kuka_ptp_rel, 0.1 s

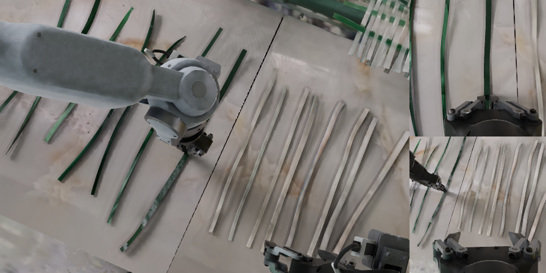R joints -2 13 -63 140 120 -22 43, 282 -128 157, 29 34 -90, 23 -93 -28, 89. L joints -16 -58 84 -93 -151 24 -59, 399 97 11, -1 0 -100, -10 -99 0, 10. Camera 173 -28 956, 27 11 -96, 37 -93 0

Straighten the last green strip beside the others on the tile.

R: GRIP(89.3)
L: PTP_REL {A1 0.01, A2 -0.06, A3 -0.12, A4 0.37, A5 -0.04, A6 0.03, A7 0.08}
L: GRIP(0.0)
